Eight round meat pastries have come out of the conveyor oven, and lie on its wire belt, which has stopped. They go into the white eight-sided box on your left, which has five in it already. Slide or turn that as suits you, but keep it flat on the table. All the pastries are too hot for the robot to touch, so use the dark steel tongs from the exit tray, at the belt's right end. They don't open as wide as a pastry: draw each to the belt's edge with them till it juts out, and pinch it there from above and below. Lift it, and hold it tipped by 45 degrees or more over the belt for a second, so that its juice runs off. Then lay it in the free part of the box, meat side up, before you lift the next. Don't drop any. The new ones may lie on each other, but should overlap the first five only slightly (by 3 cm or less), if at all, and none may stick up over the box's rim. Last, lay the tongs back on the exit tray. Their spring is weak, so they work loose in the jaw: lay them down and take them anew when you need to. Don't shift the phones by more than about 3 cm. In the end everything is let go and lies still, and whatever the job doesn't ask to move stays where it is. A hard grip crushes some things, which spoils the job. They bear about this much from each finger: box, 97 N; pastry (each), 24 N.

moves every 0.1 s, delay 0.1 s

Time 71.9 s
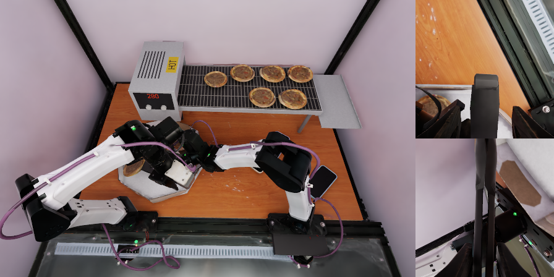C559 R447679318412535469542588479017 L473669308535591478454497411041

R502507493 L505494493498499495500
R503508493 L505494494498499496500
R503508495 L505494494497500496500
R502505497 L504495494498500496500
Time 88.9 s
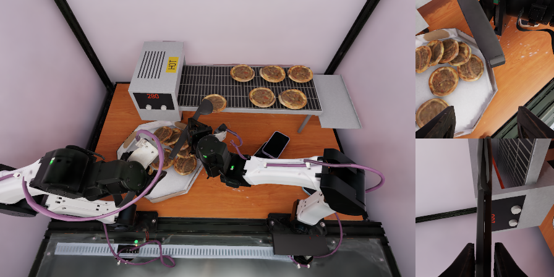C559 R480643353458509590492599486014 L463641309545572552577498436050

R505533489507509494490 L521524519504479492493
R511524494506508495490 L522524519504484494493
R512516496504507497490 L521518518505489495500
R511514496503505497490 L518513517505491495500
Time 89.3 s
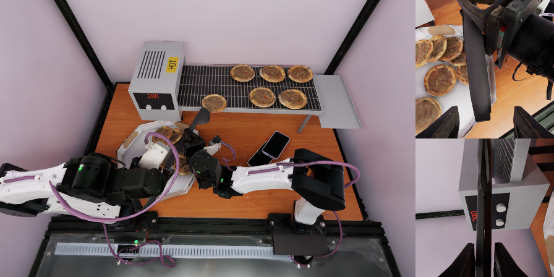C559 R477651350462506592496600491014 L467648312539571559585497448044

R509516495502505496490 L515508513505494495500
R509517496501504494490 L511507513505495497500
R509515496501504494490 L507506513505496498500
R509514496501503494490 L505506513505496499500
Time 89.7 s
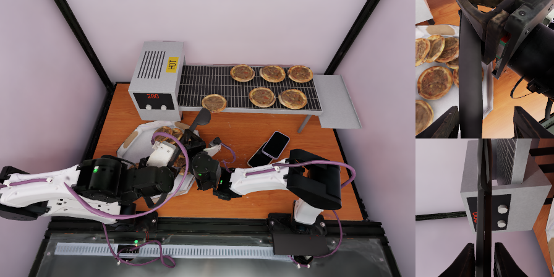C559 R478652350464503593494600494014 L470652315537570561588494453044

R510513496501503495490 L504506512504497499500
R509514496500503494490 L504507512504498500500
R508512497500503495490 L504506511504498500500
R505506499500502497490 L504506508503499501500
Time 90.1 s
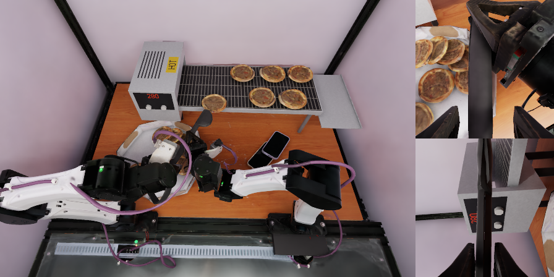C559 R479654349465504593496600494014 L471654318535569564590495456044

R503504500 L504505505
R501503500 L503504504
L503505503
L503504503
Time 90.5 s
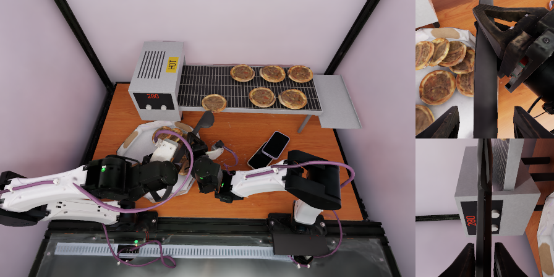C559 R480655349466505594499600495014 L471655319534568565590496457044

L503504503
L503504503
L502503502
L501501502
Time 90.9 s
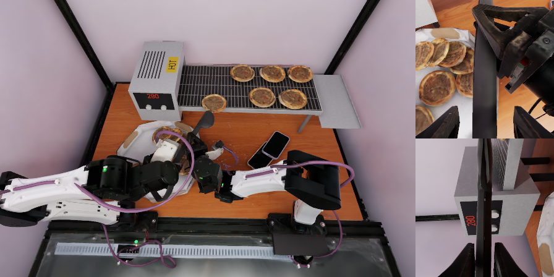C559 R480655349466505594499600495014 L471656319534568565590496457044

hold
hold
hold
hold
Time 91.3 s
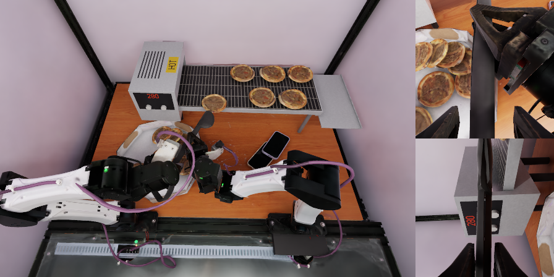C559 R480655349466505594499600495014 L472656320535568565590496456044

hold
R500499500500500500505 L499500501501499500495
L499500501501499500495
L499500500501499500490
L500500500500499500490
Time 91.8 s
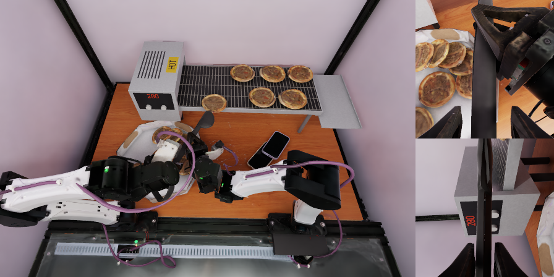C559 R480655349466505594499600495014 L471656320534567566590497457038

L500499499500500500490
L500500499499500500490
L500499499499500499490
L500499499499500499490
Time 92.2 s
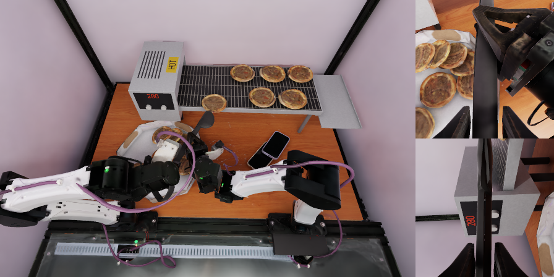C559 R480655349466505594499600495014 L471656320534567566590497457023

L500500499499500500490
L502500498499500499491
L502500498499500499495
L501499498499500499495
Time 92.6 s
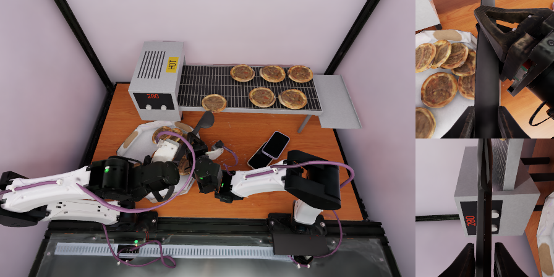C559 R480655349466505594499600495014 L471656320533567566590498457018

R499501500500500500514 L499499499499500499495
R499501500500500501509 L499499499499500499505
R498504501500500501540 L498499499
R497506501500500501535 L497501498
